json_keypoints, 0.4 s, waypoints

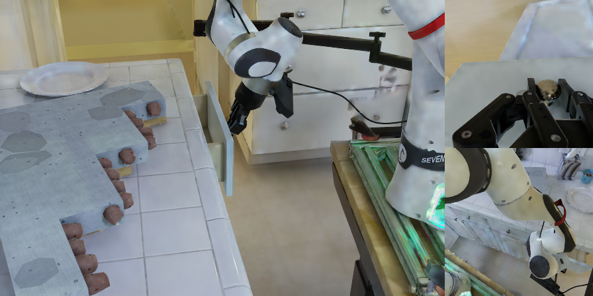R 351 -400 -132, 37 -26 -89, 14 96 -22, 31. Camera 449 866 569, -5 -86 -51, -100 6 0
{"arm": {"points": [307.0, -369.3, -24.4, 347.5, -425.1, -125.9, 354.5, -375.8, -137.3]}}

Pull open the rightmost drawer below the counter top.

{"arm": {"points": [287.5, -369.0, -22.3, 319.0, -441.4, -120.7, 331.1, -367.6, -140.6]}}
